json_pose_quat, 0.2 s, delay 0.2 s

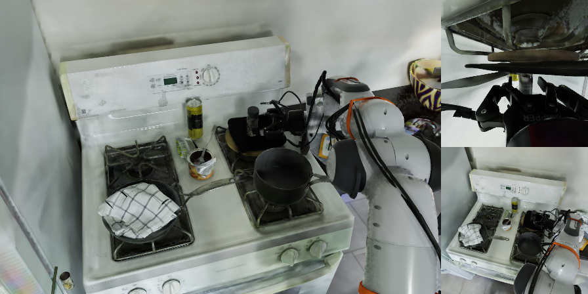R 762 -75 261, 45 87 -20, -89 46 0, 70. Camera -103 363 1039, 69 -25 -68, -33 -94 1
{"arm": {"position": [0.762, -0.075, 0.261], "rotation": [0.539, -0.402, 0.664, 0.328], "gripper": 0.070}}

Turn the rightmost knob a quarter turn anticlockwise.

{"arm": {"position": [0.736, -0.121, 0.325], "rotation": [0.538, -0.401, 0.664, 0.329]}}
